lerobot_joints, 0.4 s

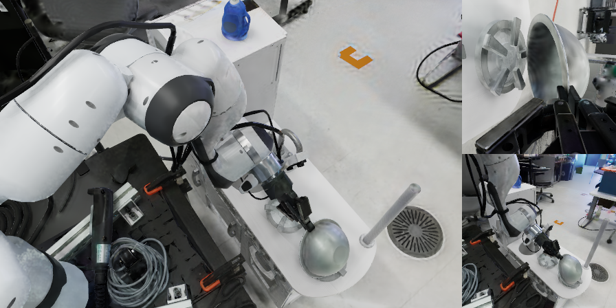R joints 17 71 -7 -91 -76 120 -112, 587 -99 142, 18 -88 -44, 10 -42 90, 7. Camera 225 -308 1113, 27 45 -86, 86 -51 0
{"j1.pos": 16.7, "j2.pos": 71.5, "j3.pos": -7.2, "j4.pos": -90.8, "j5.pos": -76.2, "j6.pos": 119.9, "j7.pos": -112.1, "grip.pos": 8}

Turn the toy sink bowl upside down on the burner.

{"j1.pos": 15.8, "j2.pos": 79.7, "j3.pos": -5.7, "j4.pos": -81.8, "j5.pos": -75.0, "j6.pos": 121.4, "j7.pos": -112.2, "grip.pos": 0}
